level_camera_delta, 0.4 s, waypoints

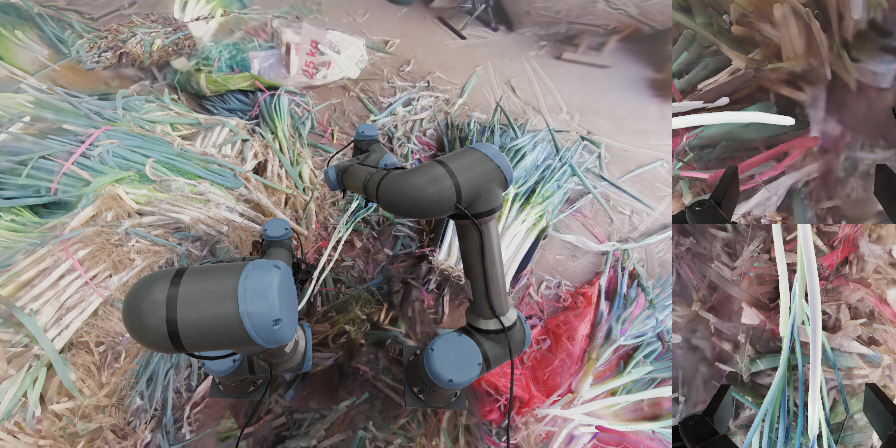R 59 1064 803, -10 98 -17, -86 0 50, 88. L -165 1069 430, 0 98 -21, -43 -19 -88, 88. Camera 1244, -1 83 55, 100 1 0

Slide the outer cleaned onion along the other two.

R500500500500500500500 L501505492498505500500
